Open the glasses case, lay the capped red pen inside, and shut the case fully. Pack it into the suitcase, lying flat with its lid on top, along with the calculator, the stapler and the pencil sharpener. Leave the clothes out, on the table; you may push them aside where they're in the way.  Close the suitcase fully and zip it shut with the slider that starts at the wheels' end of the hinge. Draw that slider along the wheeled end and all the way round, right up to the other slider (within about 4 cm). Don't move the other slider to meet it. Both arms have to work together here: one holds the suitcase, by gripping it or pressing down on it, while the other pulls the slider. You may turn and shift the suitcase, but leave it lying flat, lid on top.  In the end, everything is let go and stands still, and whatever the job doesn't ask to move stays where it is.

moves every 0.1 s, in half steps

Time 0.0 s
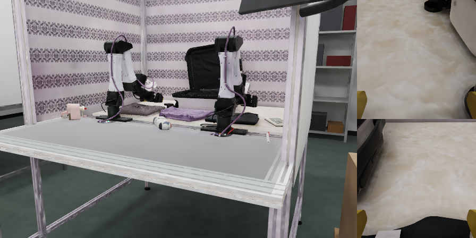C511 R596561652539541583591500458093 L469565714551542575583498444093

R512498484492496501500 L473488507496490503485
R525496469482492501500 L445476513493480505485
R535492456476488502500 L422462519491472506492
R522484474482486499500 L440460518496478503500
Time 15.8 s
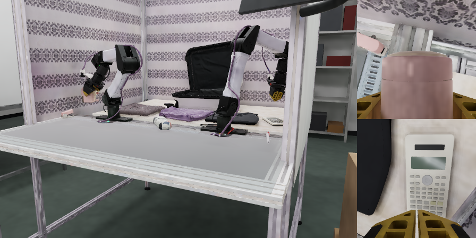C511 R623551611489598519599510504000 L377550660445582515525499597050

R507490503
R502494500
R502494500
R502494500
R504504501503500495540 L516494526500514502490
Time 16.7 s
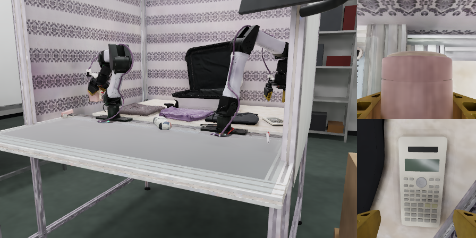C511 R625553611493597521600506504075 L385549670449582527546500589050

R507522507508502489526 L531470541503518508490
R509522507510502488511 L536472537501518506490
R511522508510502486500 L542474534501518506490
R510520509510502486500 L539476528501516506490
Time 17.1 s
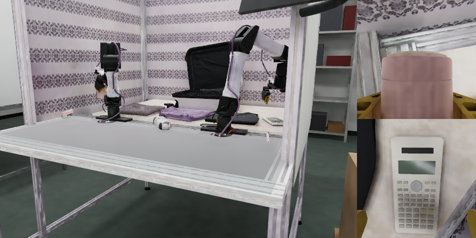C511 R626556611498597523600501504093 L394546679454581538563499578050

R508522511510502486500 L539474530501516506490
R510522513512502486500 L540472532501516506490
R510518511510502488500 L537472530501516506490
R508518513510502488500 L536468537501516506490
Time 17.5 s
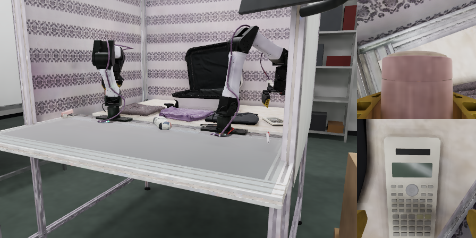C511 R627559612502597526600497504093 L403544685461581544575500566050

R508518511511502490500 L535468543501518506490
R506518509511502490500 L536464547503518504490
R504518510509502492500 L541464552503520504490
R504516510509502492500 L548464557505524503490
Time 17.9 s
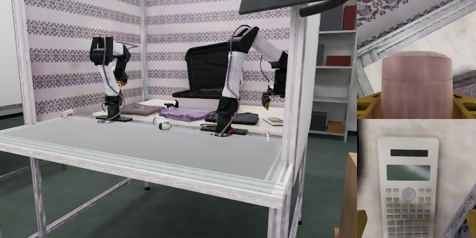C511 R628562612505596527600494504093 L410540692466581548583502556050

R504516510509502494500 L553464562504528501490
R501516508507504495500 L559464563506530501490
R501516508508504497500 L565464564506532499490
R499518506506504497500 L571466563506532497490
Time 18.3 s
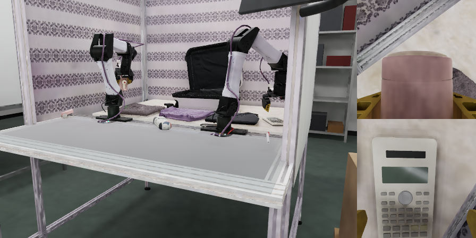C511 R629564613507596528600491504093 L420537701473581552591503542050

R499520506506504499500 L577468562508532497490
R497522507506504499500 L581470560508532497490
R495524505506504499500 L584472557508534497490
R495522505 L558476543505524495490
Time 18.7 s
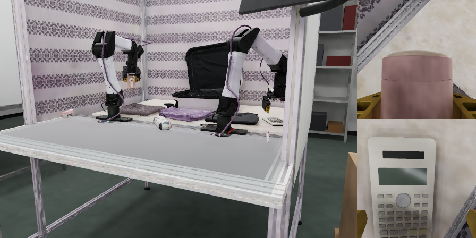C511 R629566613508595529599490504093 L431534708482581556597503526050

R495520505 L559478541507524495490
R497520507 L568476542507524495490
R495524505 L587476548507530495490
R493524505 L570478541507524495490
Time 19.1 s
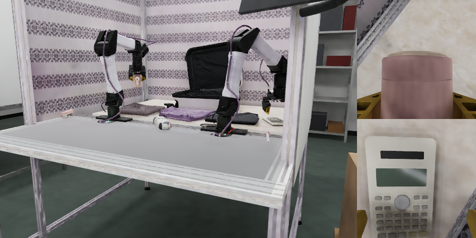C511 R629567613509595529599489504093 L440533712489581558599503515050

R492520503503504504500 L569480537507524495490
R495518505503504504500 L575480534507524495490
R492518503503504504500 L594478539507530495490
R492518503503504504500 L575480534507524493490
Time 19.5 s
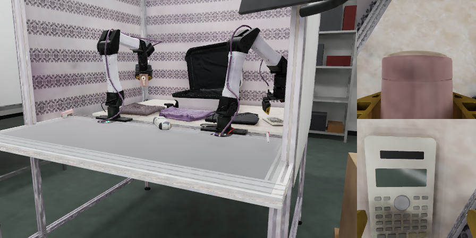C511 R629567613509595530599489504093 L452532716498580560600503500050

R492518503503504504500 L574482530507524493490
R492516503 L578482528507524493490
R495512505 L596480531507530493490
R497508505 L578482528507524493490
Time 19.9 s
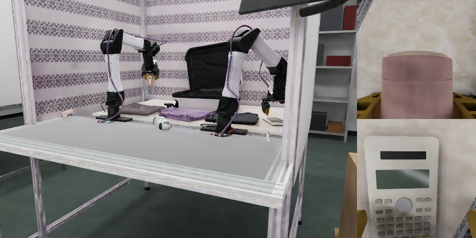C511 R629569613509595530599490502093 L463532719506580560599502487050

R499506504 L577484524507522493490
R498506500 L582484521507524493490
R498504500 L601484522507528493490
R498502498 L582486519507524493490
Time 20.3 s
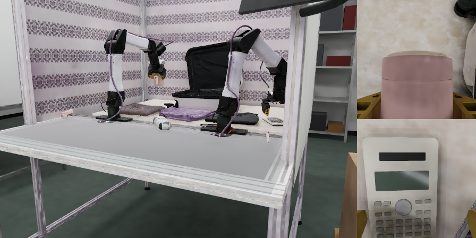C511 R629569613509595531599490502093 L475531720513579559597503475050

L580488515507524493490
L583488513507524493490
L602486514507528491490
L583488513507522491490
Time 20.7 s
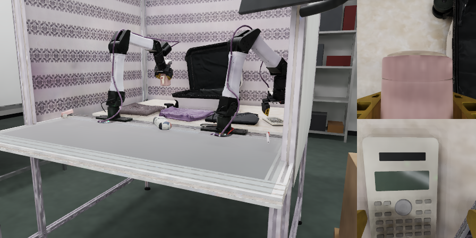C511 R629569613509595531599490502093 L486532720521579558593503463050

L583490509507522491490
L584490504507524491490
L602490503507528491490
L584490504507522491490
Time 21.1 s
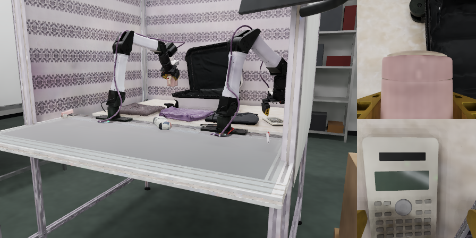C511 R629569613509595531599490502093 L497533719527578556588503452050

L585494510507520491490
L587496514505520491490
L603496520507522491490
L582496515505518491490
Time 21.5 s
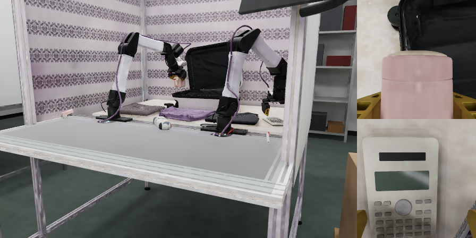C511 R629569613509595531599490502093 L508534720533578554583504444050

L579500523505514491490
L577502538503510491490
L590504552503508491490
L567508536501508494490
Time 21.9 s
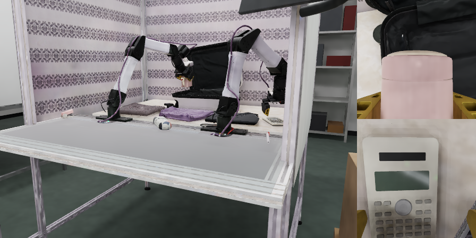C511 R629569613509595531599490502093 L518534725537575555581503441050

L558520533497506496490
L556526535494504499490
L569528551496504499490
L548532535494504501490
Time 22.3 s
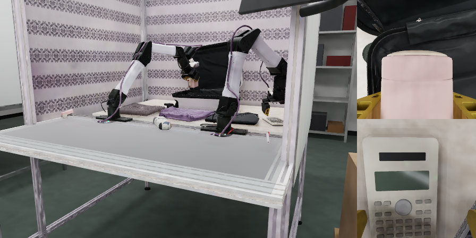C511 R629569613509595531599490502093 L530536734539573555580502440050

L528560520489502506490
L518578511485502509490
L526586520487502506490
L521598517485502507490
